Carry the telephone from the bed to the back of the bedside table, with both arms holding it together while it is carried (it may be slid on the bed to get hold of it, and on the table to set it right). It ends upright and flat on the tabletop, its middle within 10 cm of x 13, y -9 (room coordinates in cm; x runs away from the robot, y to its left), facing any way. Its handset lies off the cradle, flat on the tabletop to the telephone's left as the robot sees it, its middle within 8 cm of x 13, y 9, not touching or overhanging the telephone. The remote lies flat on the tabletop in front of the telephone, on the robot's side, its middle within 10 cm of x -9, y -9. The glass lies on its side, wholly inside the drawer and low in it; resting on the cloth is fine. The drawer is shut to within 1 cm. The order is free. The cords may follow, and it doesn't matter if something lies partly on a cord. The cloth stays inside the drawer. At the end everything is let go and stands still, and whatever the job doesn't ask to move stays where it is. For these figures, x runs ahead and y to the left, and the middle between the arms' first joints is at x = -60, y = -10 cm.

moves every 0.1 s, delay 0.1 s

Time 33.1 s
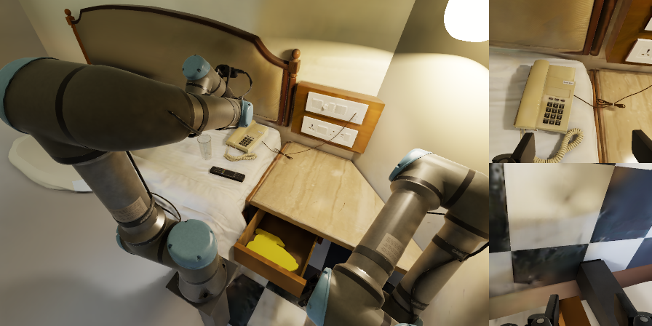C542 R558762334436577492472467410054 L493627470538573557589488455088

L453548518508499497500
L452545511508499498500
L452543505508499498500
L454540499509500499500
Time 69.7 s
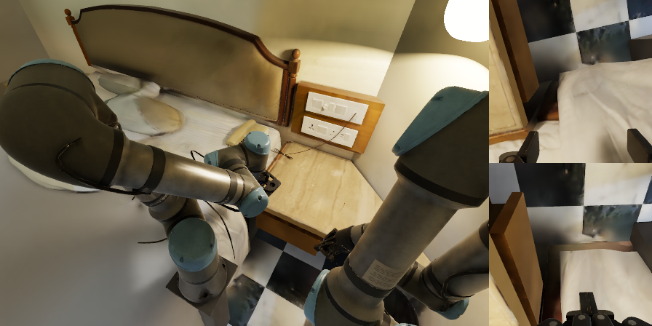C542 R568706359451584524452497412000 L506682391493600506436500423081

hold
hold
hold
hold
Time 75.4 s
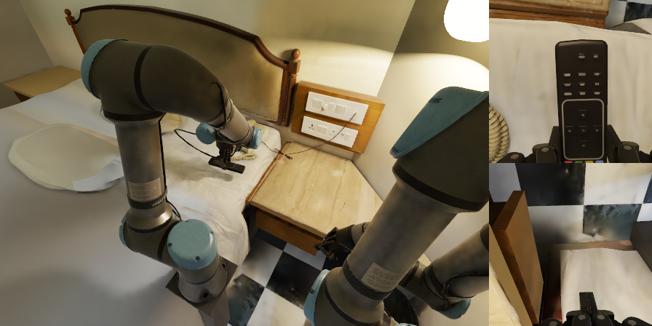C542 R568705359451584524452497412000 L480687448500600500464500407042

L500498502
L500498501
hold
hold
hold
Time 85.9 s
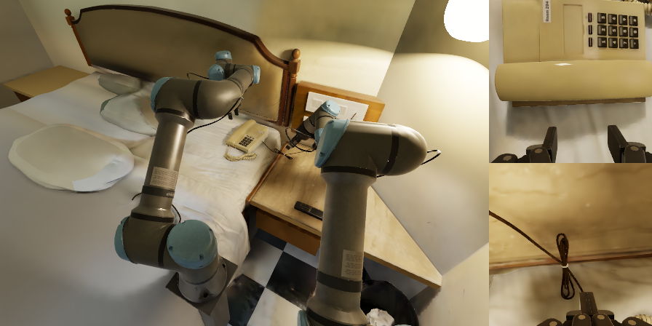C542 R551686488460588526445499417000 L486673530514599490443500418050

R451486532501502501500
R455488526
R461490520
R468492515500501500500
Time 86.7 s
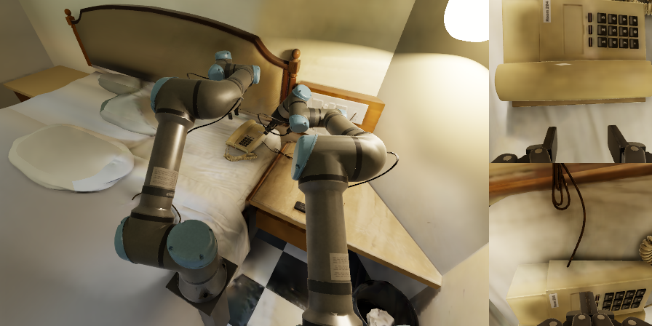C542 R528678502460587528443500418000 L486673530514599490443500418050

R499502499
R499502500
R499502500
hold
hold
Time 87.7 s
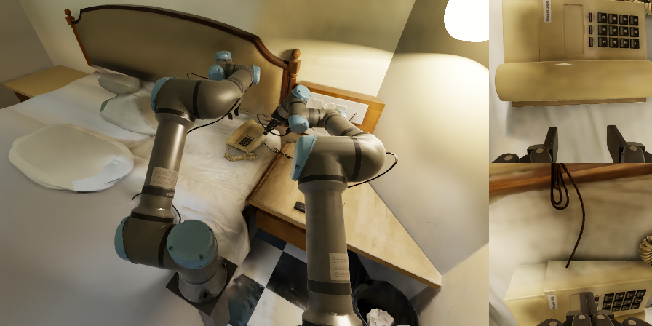C542 R528680502460587528443500418000 L486675531514598490443500418032

R498505503 L499517501500500500468
R497504503 L499517502500500500485
R497505502 L500517501500500500492
R498507502 L499518500
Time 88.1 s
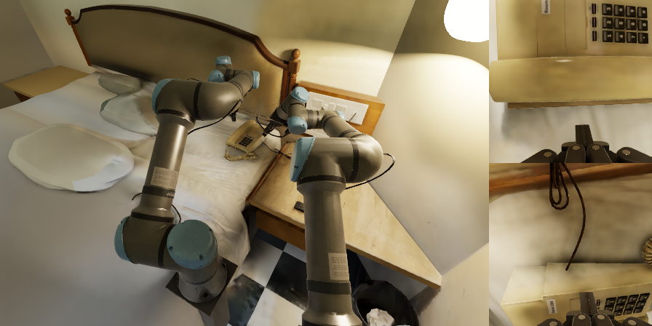C542 R527682502460587528443500418000 L486680531514598490443500418001

R498507502 L499517500
R498510502 L500517500
R498510502 L500517500
R498511502 L500516499
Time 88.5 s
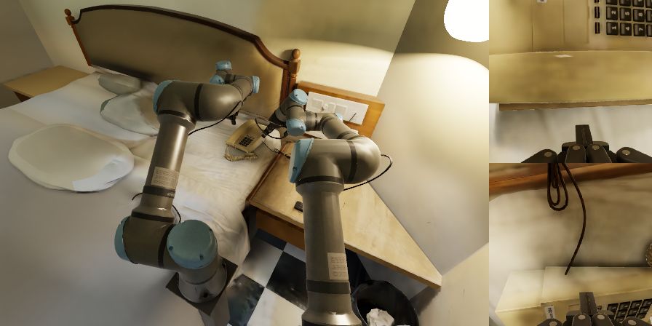C542 R526685503460587528443500418000 L486686531514599490443500418000

R499507501 L500512500
R499507501 L500510499
R499508501 L501510500
R499510501 L501511500
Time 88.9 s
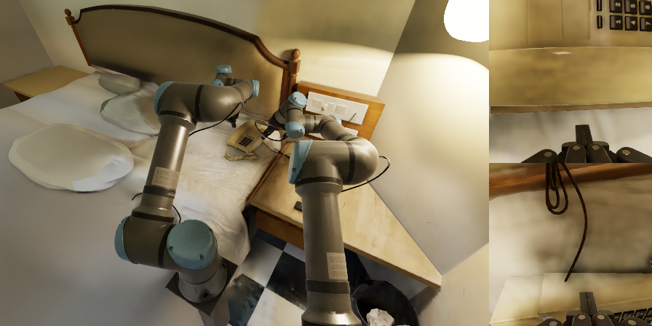C542 R525688503460587528443500418000 L486690531514599490443500418000

R498508502 L501511500
R499507502 L500509499
R499505501 L500506499
R499504501 L500506499
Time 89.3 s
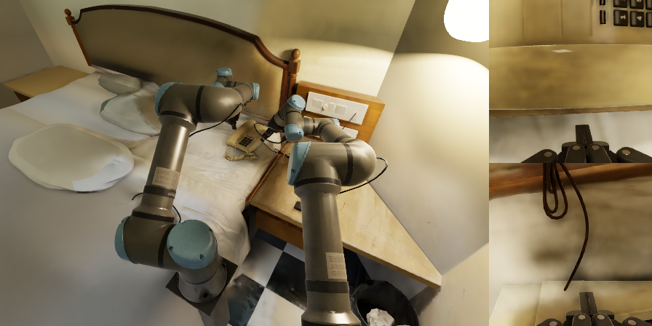C542 R525691503460587528443500418000 L486693531514599490443500418000

R499504501 L500507500
R499506501 L501508500
R499505501 L501507500
R499504502 L501505499
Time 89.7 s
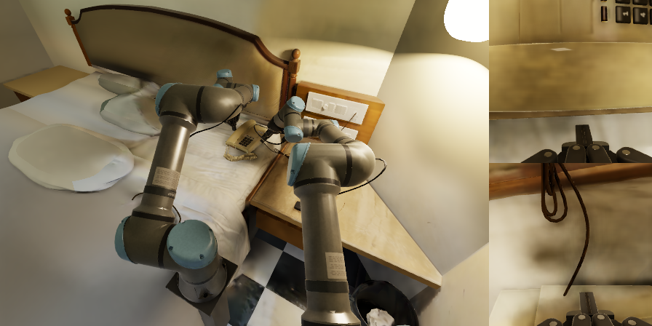C542 R525693504460587528443500418000 L486695531514599490443500418000

R499503502 L500505499
R499503501 L500505499
R499503500 L500504500
R499503501 L501504500
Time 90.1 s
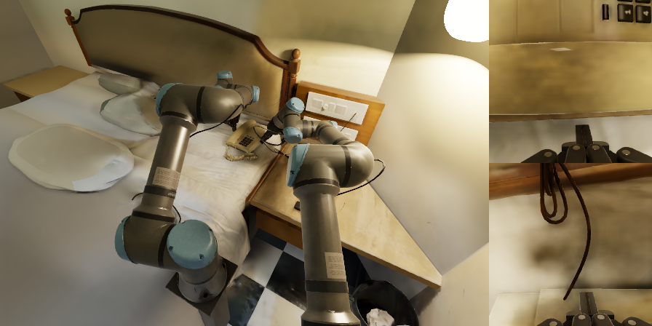C542 R524694504460587528443500418000 L486696530514599490443500418000

R500503501 L501504499
R499501501 L501503499
R498500501 L501502499
R498500502 L502501499
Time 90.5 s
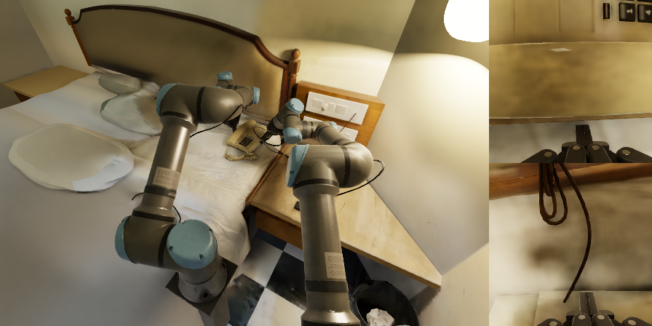C542 R524695504460587528443500418000 L487697530514599490443500418000

R498501502 L502501498
R498501502 L502501498
R498501502 L502499499
R498500502 L502498500
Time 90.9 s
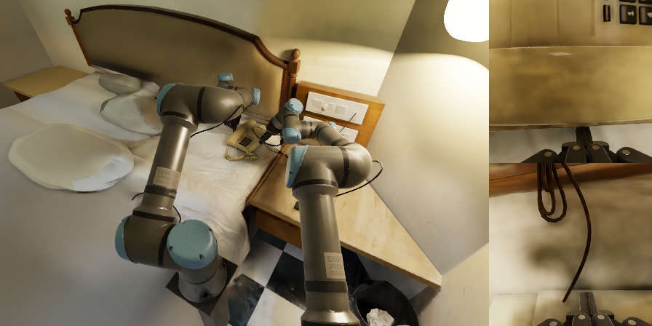C542 R523696505460587528443500418000 L487698529514599490443500418000

R498500502 L502498499
R498501501 L502498500
R498501501 L502497500
R497501500 L503498500
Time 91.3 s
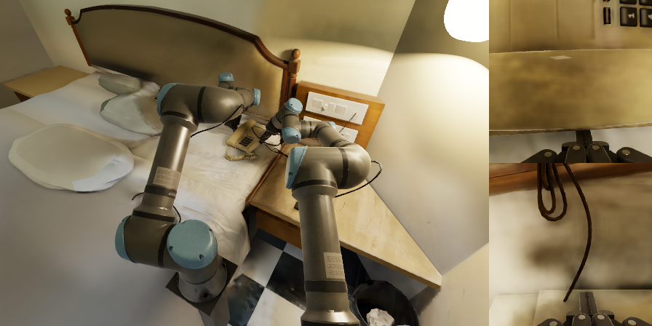C542 R523696505460587528442500418000 L487699529514599490443500418000

R497500500 L502498500
R497500500 L503497499
R497500500 L503497499
R497500500 L503497500
R498500500 L503498500
R498500500 L503498500
R497500500 L503498500
R497500500 L503498500
R497500500 L503498499
R498500500 L503498499
R498500500 L503498500
R498500500 L503498500
R497500500 L503498500
R497500500 L503498500
R497500500 L503498500
R498500500 L503498499
R498500500 L503498499
R497500500 L503498499
R497500500 L503498500
R498500500 L503498500
R498500500 L503498500
R497500500 L503498499
R497500500 L503498499
R497500500 L503498499
R498497500 L503494499
R498493500 L503490499
R497487500 L503485499
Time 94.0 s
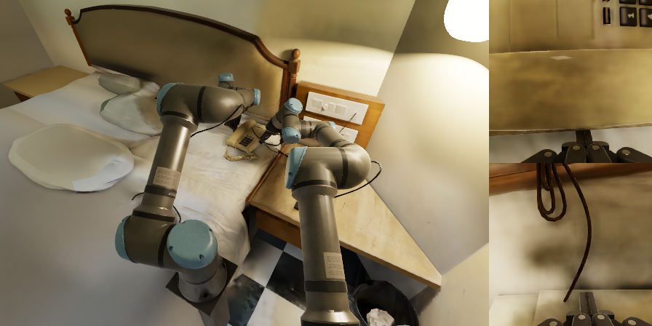C542 R523696505460587528442500418000 L487698529513599490443500418000

R497482500 L503481500
R497479501 L503480501
R497480501 L503482501
R497482501 L503483501
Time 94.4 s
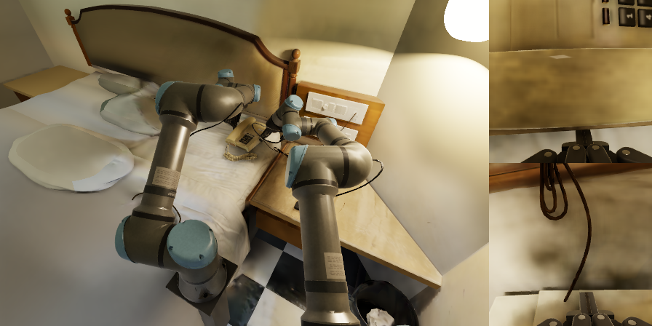C542 R523692505460587528442499418000 L487693529513599490443499418000

R498486501 L503488501
R498491501 L503492501
R498495501 L503496500
R498495501 L503496500
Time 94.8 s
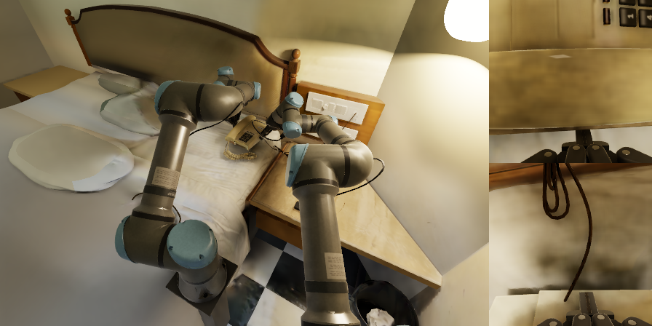C542 R523689505460587528442499418000 L487691529513599490443499418000

R498495501 L503496500
R498495501 L503496500
R498495501 L503496500
R498495501 L503496500
R498495501 L503496500
R498495501 L503496500
R498495501 L503496500
R498495501 L503496500
R498495501 L503496500
R500495499 L505496498
R502495497 L507495496
R507494494 L512495493
R509493493 L514495492
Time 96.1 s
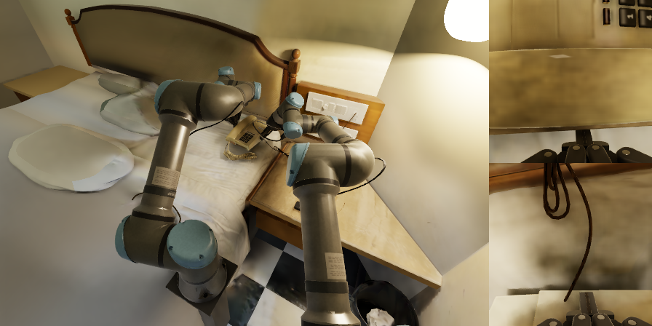C542 R524689504460587528442499418000 L488691528513599490443499418000

R510493492 L515495491
R509493491501500501500 L514495491
R509494491 L515495491500501499500
R510494490501501501500 L516496490
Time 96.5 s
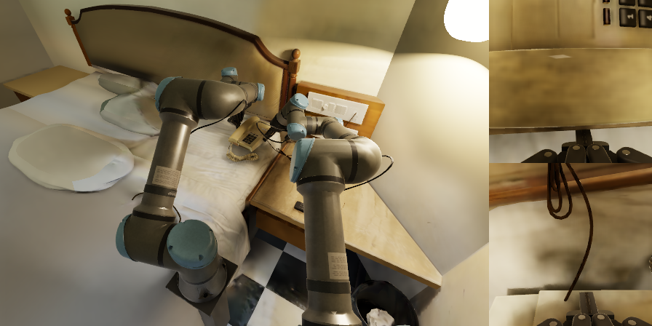C542 R529688500460587528442499419000 L493690524513599490443499418000

R510494490 L516496490500502499500
R506494493 L512496493
R506494494501501500500 L512496494
R507495493 L513496493500501499500
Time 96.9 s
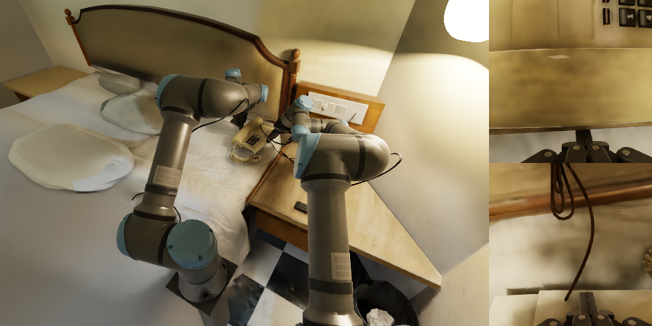C542 R532688497460587528441499419000 L497690522514599489441499419000

R510495489501502500500 L516496490500502500500
R510495490 L516496490
R509495490501502501500 L515497490500502500500
R509495491 L515497491
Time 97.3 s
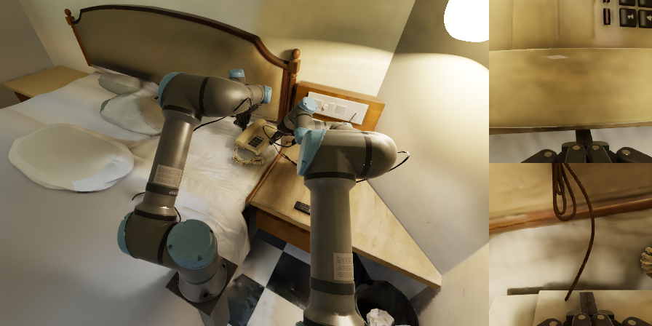C542 R536688493461587529439499421000 L502690518513599489440499420000

R509495490 L516497491500502499500
R510495490501501500500 L516496490
R510495490 L516496490501502499500
R509495490501502500500 L516496490
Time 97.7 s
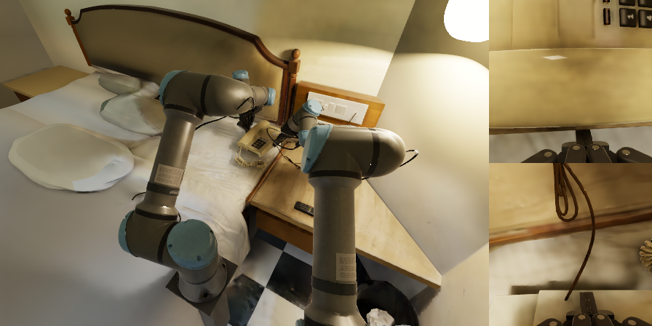C542 R540688488461587530438499422000 L506690515513599489438499421000

R510496490 L516497491500502499500
R509496490501502501500 L516497490
R510495490 L516497490500502499500
R510495490501501500500 L516497490500502500500
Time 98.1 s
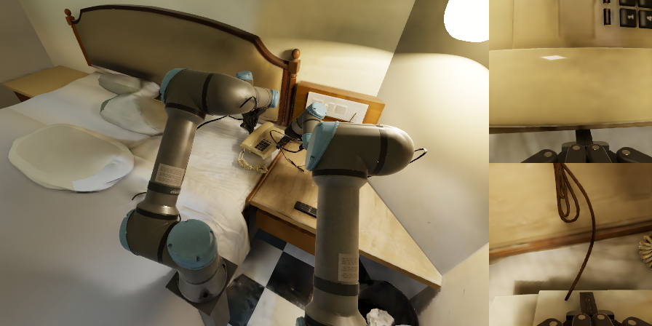C542 R544688485462587531436499423000 L511690512513598488437499422000

R509495490501501500500 L516497491
R509496491 L515497490500502500500
R509495491501502501500 L515497489
R510495490 L516496490501502499500
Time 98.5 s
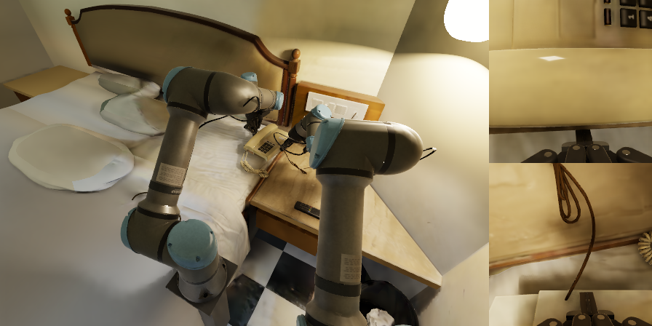C542 R549689480462587531435499424000 L516690508512599488435499424000

R510495490 L516497490
R509495490501501500500 L516497490500502499500
R509495491 L515497490
R510496490501502500500 L516496490500502499500
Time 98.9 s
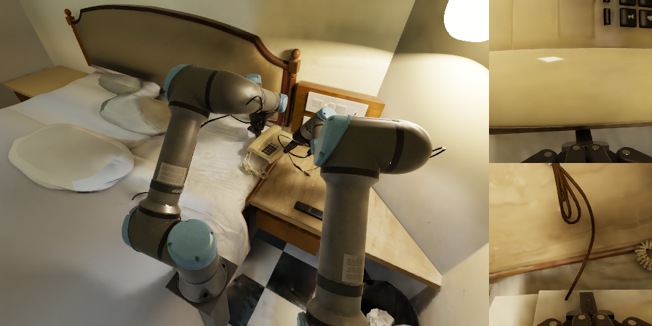C542 R552688476463587532433499426000 L520690505512599488434499425000

R510496490 L516497489500502499500
R510496490501502500500 L516497490
R509495491 L515497490500502499500
R510496491 L516496490
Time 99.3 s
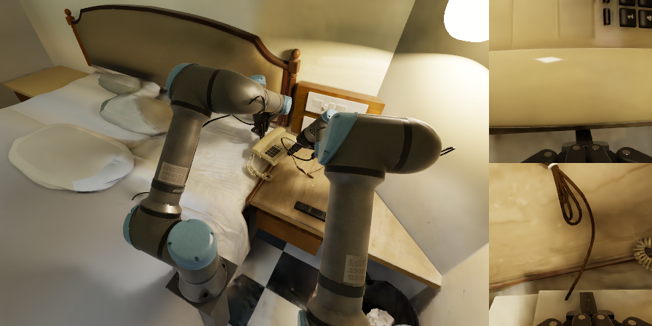C542 R556688472464587533432499427000 L525690501512599488432499426000

R510496490501501500500 L516496490500502499500
R510496490 L517497490500502500500
R510495490502502501500 L516497490
R510495491 L516497490500502500500
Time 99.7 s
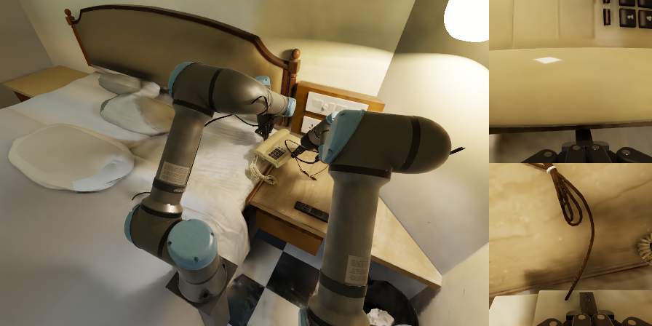C542 R561689468465587534430499428000 L530690497511599488430499428000

R509495491501502501500 L515497490
R509496491 L515497490500502499500
R510496490 L516497490
R510496490501501500500 L516497489500502499500
